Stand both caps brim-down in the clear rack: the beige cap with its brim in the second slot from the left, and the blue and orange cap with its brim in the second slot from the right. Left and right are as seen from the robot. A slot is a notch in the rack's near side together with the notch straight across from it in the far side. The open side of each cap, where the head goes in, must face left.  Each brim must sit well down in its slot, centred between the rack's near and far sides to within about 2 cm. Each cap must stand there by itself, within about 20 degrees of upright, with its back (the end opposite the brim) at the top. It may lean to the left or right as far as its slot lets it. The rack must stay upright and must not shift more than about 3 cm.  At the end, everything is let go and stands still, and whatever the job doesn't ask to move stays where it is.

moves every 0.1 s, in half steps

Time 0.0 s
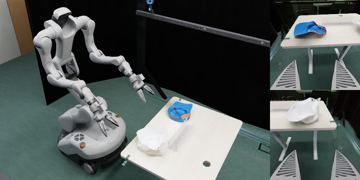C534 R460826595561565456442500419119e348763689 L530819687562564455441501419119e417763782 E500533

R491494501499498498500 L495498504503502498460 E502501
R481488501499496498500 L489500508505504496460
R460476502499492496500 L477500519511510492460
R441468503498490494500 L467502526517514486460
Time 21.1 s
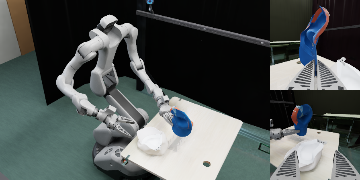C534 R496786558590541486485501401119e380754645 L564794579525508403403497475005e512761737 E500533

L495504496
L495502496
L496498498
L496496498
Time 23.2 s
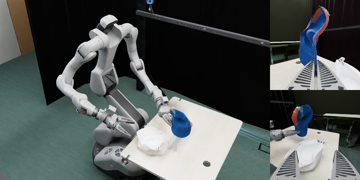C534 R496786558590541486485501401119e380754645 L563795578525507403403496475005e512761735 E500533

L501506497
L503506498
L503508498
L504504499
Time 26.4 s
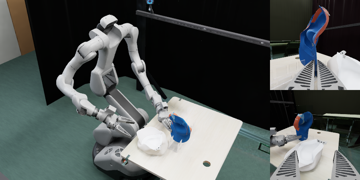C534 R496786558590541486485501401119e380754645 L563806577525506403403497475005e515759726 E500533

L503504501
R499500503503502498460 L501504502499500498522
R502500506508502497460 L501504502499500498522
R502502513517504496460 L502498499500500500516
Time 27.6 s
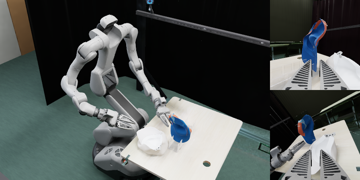C534 R499788571593536494476549416029e388758649 L560803589525505403403497475025e508762741 E500533

R503514515521508495500 L483492550500498510500
R504516519527508494500 L483480560498498516500
R501516516524506496500 L480486552499500513500
R502516518525508495500 L478492553498498518520
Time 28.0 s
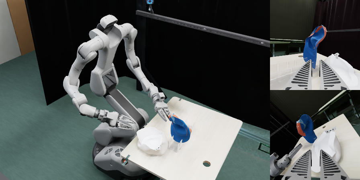C534 R499791574594533495474563427029e391760652 L558799599526505404404487474030e502763753 E500533

R504520524532510493500 L478486563494498526520
R502516518523506494500 L479492548496500519510
R504516517523506494500 L478494549497498521500
R506518523529508493500 L476486560494496531500
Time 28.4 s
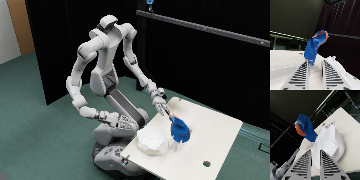C534 R500794578595531496474574438029e395761654 L555796608527506404408473473045e496762762 E500533

R504514517523506494500 L477494545496498522500
R502514518524506496500e503500508 L475494546496500522500
R504518524530508494500e505500511 L478484561493498529500
R500522522522506497500 L478492546497498521500
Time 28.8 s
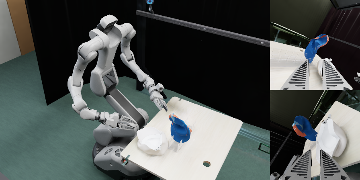C534 R501797582596527497474586456029e398762656 L551793620528507404416454472045e488759773 E500533

R503520522524506496500 L474494547497500521500
R505520525532508493500 L478486561493498529500
R504516519523506494500e495498506 L477492545496498522500
R506518520523506494500e486496507 L474494544497498521500
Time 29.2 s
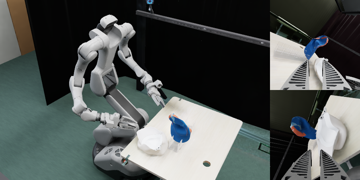C534 R502800586597524497476593473029e400762658 L547791629528508404425440473045e482754781 E500533

R501532523528508495500 L477486559495498528500
R502524521522506497500 L480492545496498522500
R506524523523504494500 L474492544496500522500
R506530523527506494500e488496503 L477484555495498528500
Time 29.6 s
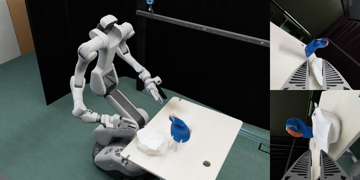C534 R502805589597522496478597487029e401762660 L545788638529509405435428474045e477750788 E500533

R505524521523506494500e477494501 L477490545497498521500
R496536515521506498500 L479494536497500517500
R500534517524506496500 L484494537495498518500
R506530523523506494500 L484492533497500517500
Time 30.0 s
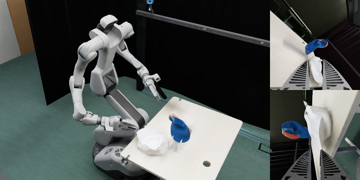C534 R502811593598519495481598506029e399762660 L541786648529510405448418476045e472743794 E500533

R508516519514502495500e480494499 L488494518500500510500
R507510514512502497500e471492496 L492496510499500506500e486492505
R493524504510504500500 L495498511
R498520508512504499500 L497496509498500504500
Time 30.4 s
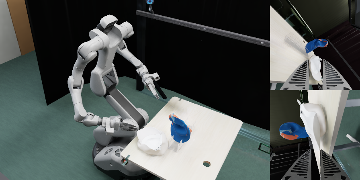C534 R503814595598517495484597515029e397761660 L540786650528511405451416476045e470741796 E500533

R503512508509502499500 L497494507498500504500
R504508509508502497500e485496496 L496494505498500504500
R504504509508500497500e479494495 L498496504
R497512502506502501500 L499496503
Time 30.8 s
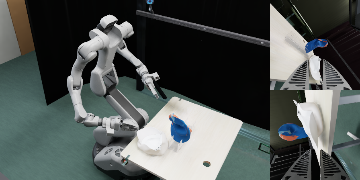C534 R503816596599516494486597521029e395761659 L539786651528511405453415477045e469740797 E500533

R501510504504502499500
R503510508506502498500
R501506504e491498497
R504500502e491496497
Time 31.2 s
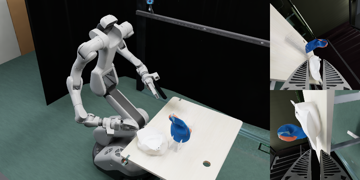C534 R504817597599515494486596524029e395760659 L539785651528510405453415477045e469740797 E500533

hold
hold
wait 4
R510502500
R521504498
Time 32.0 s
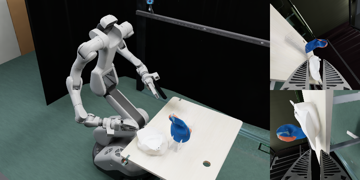C534 R504818597599516494486596524029e395760659 L539785651528510405453415477045e469740797 E500533

R538506496498500497500
R548508496
R533502495
R528500495
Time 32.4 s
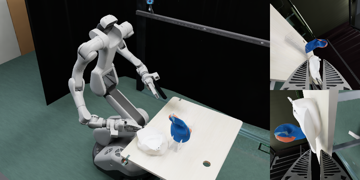C534 R511819597599514494487596523029e399762657 L539785651528510405453415477045e469740797 E500533

R532504497
R533504499
R523502499e508504490
R519502499e506502491
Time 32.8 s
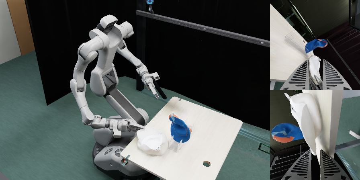C534 R516820597599514494487596523029e402763657 L539785651528510405453415477045e469740797 E500533

R515502494
R517500496
R515500497
R513502498
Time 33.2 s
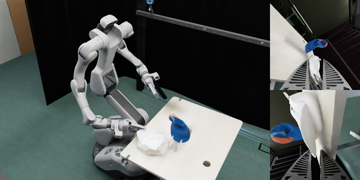C534 R518820596599514494487596523029e403763656 L539785651528510405453415477045e469740797 E500533

R510502500
R510500500
R512500499
R510500500
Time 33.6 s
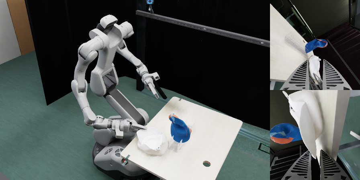C534 R520820596599514494487596523028e404763656 L539785651528510405453415477045e469740797 E500533

R506500501
R504502502
R503502501499500498472
R503500501499500498472
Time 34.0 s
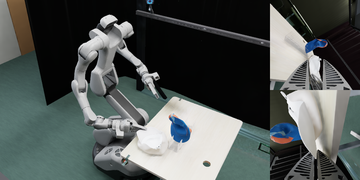C534 R520820597599514494488597523008e404763656 L539785651528510405453415477045e469740797 E500533

R502500499500500500493
R502500499500500500494
R501500497500500500494
hold
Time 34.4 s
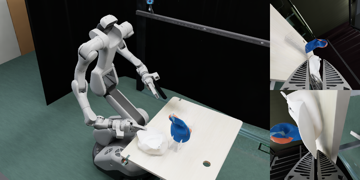C534 R521820596599514494488597523007e404763656 L539785651528510405453415477045e469740797 E500533

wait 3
R500488500
R500476500
R496458508496498501494
R493448514491498501494
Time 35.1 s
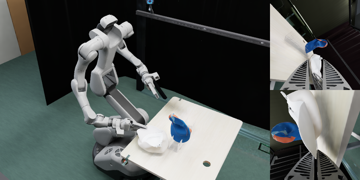C534 R521815596599515494487597520007e403763659 L539785651528510405453415477045e469740797 E500533

R487448523481496501494
R481456532473496504494
R476468536468496507494
R476472543466494506494
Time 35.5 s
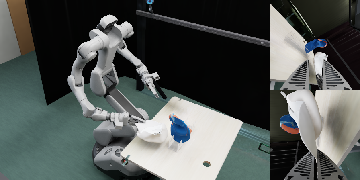C534 R518808601598517494483599503007e396759666 L539785651528510405453415477045e469740797 E500533

R473476542465494505494
R472476541465494505494
R475476539464494508494
R478476539463494506494
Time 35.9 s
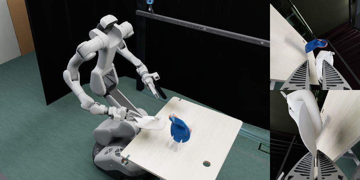C534 R512803610598520494479594473007e386752674 L539785651528510405453415477045e469740797 E500533

R486476533465494505494
R492480527465494505494
R503482522463494506494
R510486518463494506494
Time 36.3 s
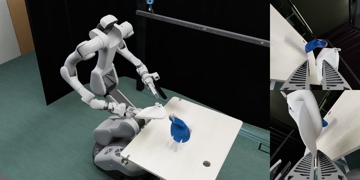C534 R512801616597523493476582448007e380746680 L539785651528510405453415477045e469740797 E500533

R513486513463492506494
R515488512463492506494
R517486510463494506494
R517486510465494505494
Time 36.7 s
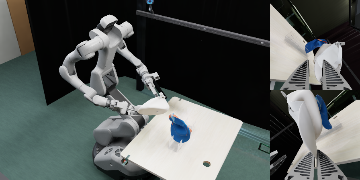C534 R515800618596526491476564427007e377744681 L539785651528510405453415477045e469740797 E500533

R518486512465494505494
R518486512463492506494
R518484512462492504494
R518486512463494503494e493492504
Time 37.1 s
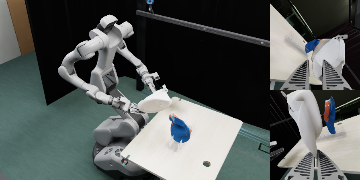C534 R518799620595528489477540411007e375743680 L539785651528510405453415477045e469740797 E500533

R516486513465494505494e493492504
R515484512465494505494
R518484512463492506494
R519486514463492506494
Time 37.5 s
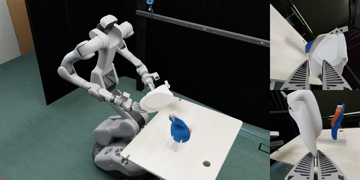C534 R521799622594530486480517404007e374742680 L539785651528510405453415477045e469740797 E500533

R521484513465492505494
R522484511465492505494
R531486506463492503494
R539490500463492503494
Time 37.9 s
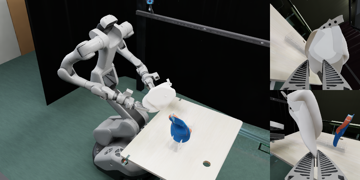C534 R526797623594530482486487402007e374743677 L539785651528510405453415477045e469740797 E500533

R547496495463492506494
R555502489463494506494
R558506482463494506494
R558506482463494506494
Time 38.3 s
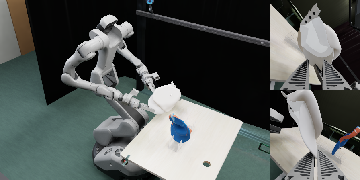C534 R536798621593529479492460409007e379750671 L539785651528510405453415477045e469740797 E500533

R554504483467494505494
R548504485473494504494
R539502486478496503494
R522500493487498502494
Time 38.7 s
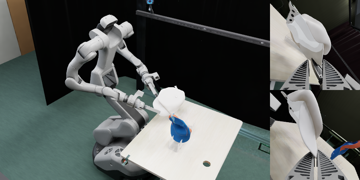C534 R545799618593527477496444417007e385755666 L539785651528510405453415477045e469740797 E500533

R517500496489498502494
R518504498488498503494
R518502495489498502494
R515502494491498501494
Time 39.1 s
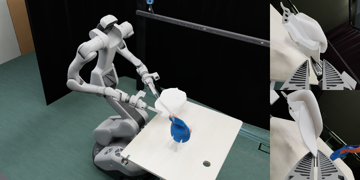C534 R548800616593527476498438422007e388757664 L539785651528510405453415477045e469740797 E500533

R512502497491498501494
R509502499494500502494
R509502499494500502494
R509500499
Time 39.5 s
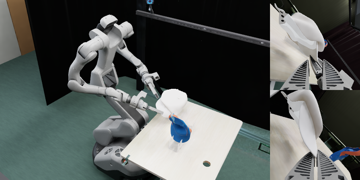C534 R550800616593527476499434425007e389758663 L539785651528510405453415477045e469740797 E500533

R511500498496498501494
R507502500
R505502504
R502500506
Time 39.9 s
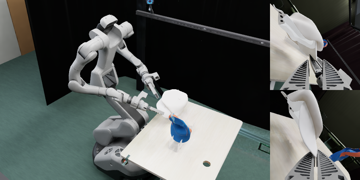C534 R551800615593527476500433426007e390758662 L539785651528510405453415477045e469740797 E500533

R501498504
R501498504
R501500504
R501500504
hold
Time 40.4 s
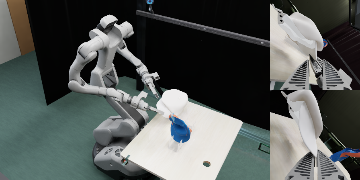C534 R551800615593527476500433426007e390758662 L539785651528510405453415477045e469740797 E500533

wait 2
L503502491
L508504483
L514508467498502501500
L521510452497502499500
